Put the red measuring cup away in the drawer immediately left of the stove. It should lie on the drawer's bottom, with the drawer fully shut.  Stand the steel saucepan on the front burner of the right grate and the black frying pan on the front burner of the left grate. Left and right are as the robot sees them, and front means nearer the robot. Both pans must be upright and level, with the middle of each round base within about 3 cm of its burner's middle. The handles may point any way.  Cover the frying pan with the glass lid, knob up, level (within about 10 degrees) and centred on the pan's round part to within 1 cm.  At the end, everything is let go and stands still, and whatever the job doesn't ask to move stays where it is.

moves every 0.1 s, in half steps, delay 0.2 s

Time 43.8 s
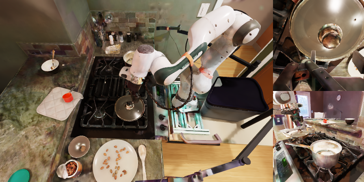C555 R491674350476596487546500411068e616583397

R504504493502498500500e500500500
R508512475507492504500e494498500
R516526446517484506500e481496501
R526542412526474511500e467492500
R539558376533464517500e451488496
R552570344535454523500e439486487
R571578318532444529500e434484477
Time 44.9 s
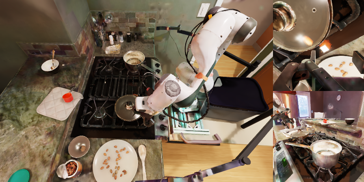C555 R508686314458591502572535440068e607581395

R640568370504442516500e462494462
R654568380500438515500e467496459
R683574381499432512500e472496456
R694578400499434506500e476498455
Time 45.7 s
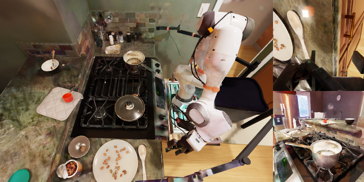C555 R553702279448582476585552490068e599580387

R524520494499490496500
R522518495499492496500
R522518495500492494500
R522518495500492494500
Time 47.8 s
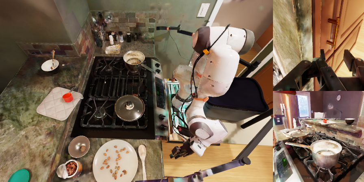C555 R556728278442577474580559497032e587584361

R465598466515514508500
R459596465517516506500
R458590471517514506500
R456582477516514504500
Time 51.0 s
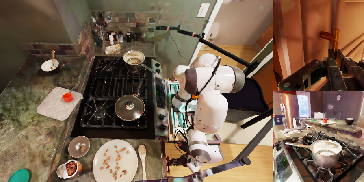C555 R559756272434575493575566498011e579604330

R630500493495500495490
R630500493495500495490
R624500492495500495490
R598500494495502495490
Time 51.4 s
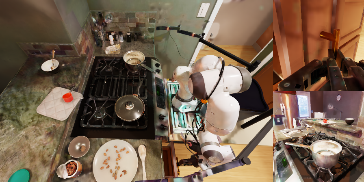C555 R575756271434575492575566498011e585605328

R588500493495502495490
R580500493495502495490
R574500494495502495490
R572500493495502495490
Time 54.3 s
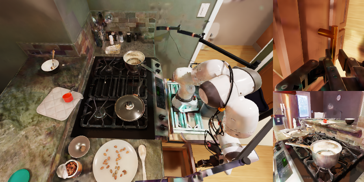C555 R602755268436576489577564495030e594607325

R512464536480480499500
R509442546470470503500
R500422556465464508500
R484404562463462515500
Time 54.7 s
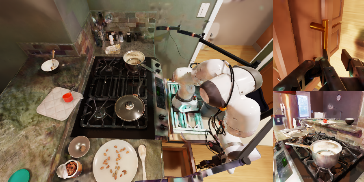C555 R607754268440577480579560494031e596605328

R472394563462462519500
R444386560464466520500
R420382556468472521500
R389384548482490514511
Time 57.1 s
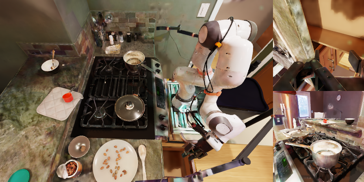C555 R572713275438570465578559479056e597580375

R472500536509498504500
R472500536509498504500
R472500536509498504500
R475498533507500504500
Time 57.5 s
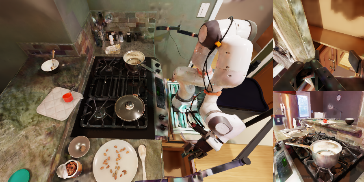C555 R572713276438570465578559480056e597580376

R484496523
R493496513
R499498504
hold
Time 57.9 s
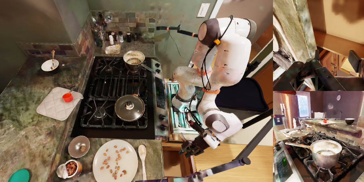C555 R568713280437570467577561481056e598580378

R501502496
R501504496
R501504496
R501504496
R501504496
R501504496
R501504496
R501504496
R501504496
R501504496
R501502496
R501502496
hold
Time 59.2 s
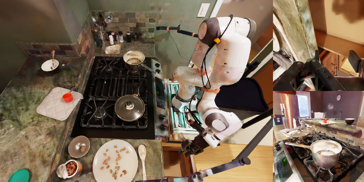C555 R569713280437570467577561482056e598580379

hold
hold
hold
hold
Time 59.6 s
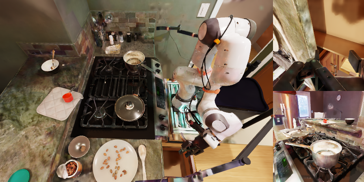C555 R569713280437571467577561482056e598580378

hold
R467478508501506496505
R436456517502512492505
R401430525502516490505
R383408532503518488500
R375398537503518488500
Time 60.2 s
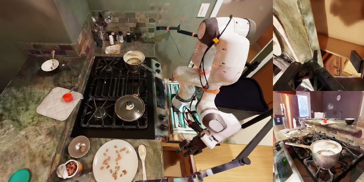C555 R561711281438573473578558478061e597580381

R379394540501518488500
R383396541501518488500
R384402541503516488500
R384404541505518489505
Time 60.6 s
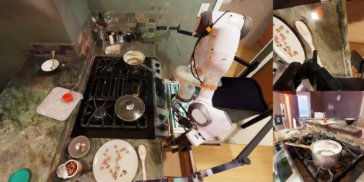C555 R541697286440578482579553468062e598580391

R382408543507518489505
R383408541507520489506
R381410540507520487500
R381410538509520488500
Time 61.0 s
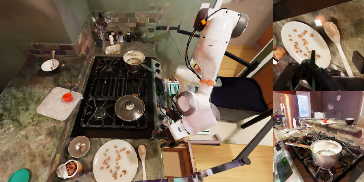C555 R522683291444582489578548460068e597580397

R381412538510520486500
R384416535510520486500
R385422529512520486500
R397438524512518486500
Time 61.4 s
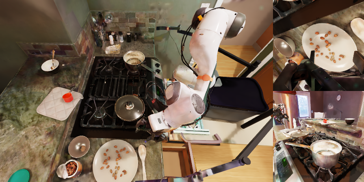C555 R503669297449586497576543451070e595580398

R408450520511516488500
R417464520509512488505
R419472525509510490505
R420478531502504490500
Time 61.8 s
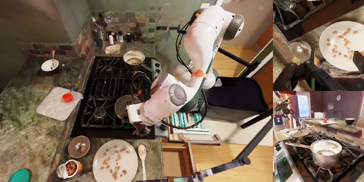C555 R488659302454589503573540444071e591580394

R420482538498500491500
R423488545494496492500
R422492546491492494500
R425498545489492493500
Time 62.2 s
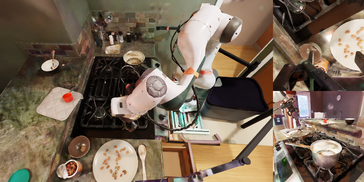C555 R475656309457590503573536442075e588580390

R425502545489490493500
R425502543489490495500
R426504541489490495500
R424504541489490495500
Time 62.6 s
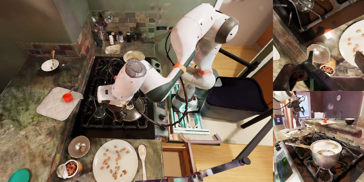C555 R463655318460592496575530441075e585580391

R422504540491490496500
R422502540490490498500
R419502542490492498500
R419502542490492498500
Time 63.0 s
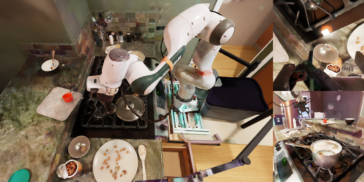C555 R452655326463592488578523441075e582581389

R417502541491490496500
R416502541491490496500
R416504541493490496500
R417506541493490494500
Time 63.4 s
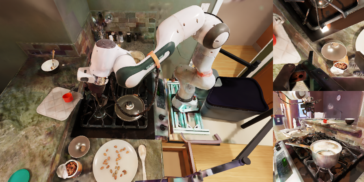C555 R441655335465591479579517442075e576582384

R420506540493490494505
R420504540493490494505
R420504540493490494500
R418504539494488492500
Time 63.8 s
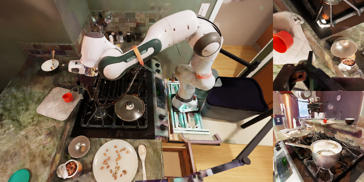C555 R429655344467590472581512442080e568585377

R416506539492488492500
R417506535492488492500
R438508517495490495500
R446508509497490495500
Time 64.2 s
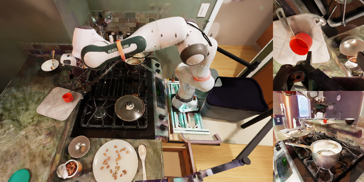C555 R417654353469589466582507444080e558590372

R454506501495490495500
R459502500493490494500
R462502503495490495500
R468504502495490495500
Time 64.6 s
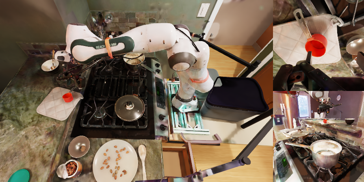C555 R410655357471588463583504445080e549595371

R474504498497490495500
R479504493497492495500
R482502491497492497500
R489502487497492497500
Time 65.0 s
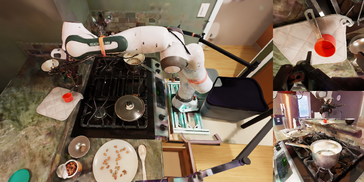C555 R405655361473588462584503446080e543599372

R491502487495492497500
R490502489495492495500
R493502488497492495500
R495502486497494497500
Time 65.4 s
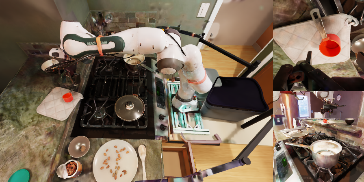C555 R403655362473588460584502446080e540602373

R498504483499494498500
R503504480497494497500
R505502479497494497500
R505502481497494497500
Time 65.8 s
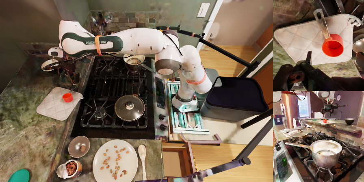C555 R402655363473588460584502446080e539603373

R504502484499494498500
R502502490
R501502496
hold
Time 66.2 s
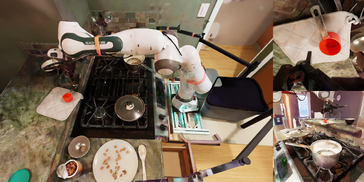C555 R402656360475588459586500449080e538604373

hold
hold
hold
hold
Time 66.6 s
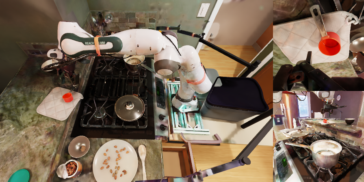C555 R402656360476588459586500449080e537605373

R493524486505500497500
R484550473510500494500
R478566466515500491500
R475570469512502493500
R477566478512504495500
R480550489509506498500
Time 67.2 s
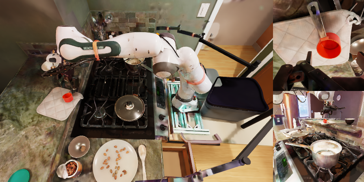C555 R401663355479589460587499451080e535607372

R480534497508506500500
R484518500506508501500
R485508502505508503500
R489504503503508503500
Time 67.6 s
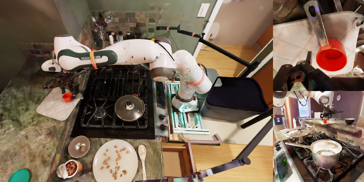C555 R399670353481590461588498452080e532611370

R491502504503506503500
R491502504504506501491
R491502504504506501491
R491502504504506501460
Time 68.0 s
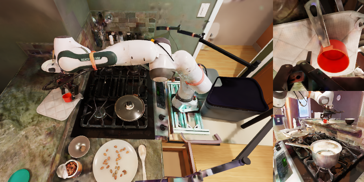C555 R399671353481590462587498451078e532612370

R493502504504506501460
R493502504504506501460
R495500503504504501460
R498500501504502501460
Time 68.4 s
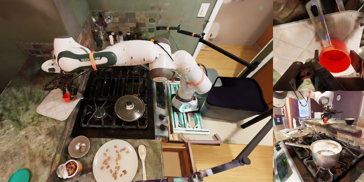C555 R398671353480590462587499450054e532612370

R500500502502502500460
R502500500502500500460
hold
hold
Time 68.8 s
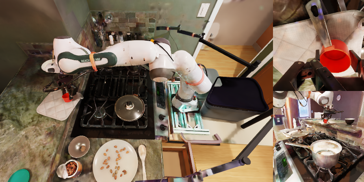C555 R398671353479591464586500449054e532612370

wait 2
R518472501
R534442504
R556428508
R578422509
R596428512
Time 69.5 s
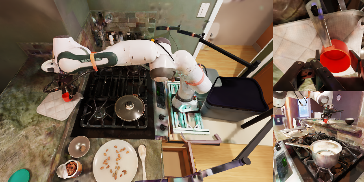C555 R398667354478591466586502449054e534609370

R606438512493500496490
R586460509493500496490
R563480505493502496490
R540496504
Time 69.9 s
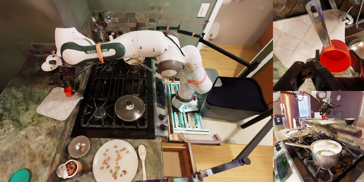C555 R408656355478591466586502449054e541602371

R526506504
R520506503
R516502502
R516494502
